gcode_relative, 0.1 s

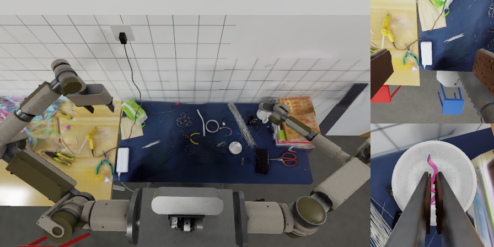R 598 -507 111, 41 -11 -91, -26 -97 0, 3. L 420 379 467, 1 -1 -100, 5 -100 1, 84. Camera 42 -3 1260, 37 1 -93, 1 -100 -1

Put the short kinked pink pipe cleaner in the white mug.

T1 G91 G1 X-0.8 Y-0.2 Z-4.3 A1.1 B2.6 C0.2 S0.0
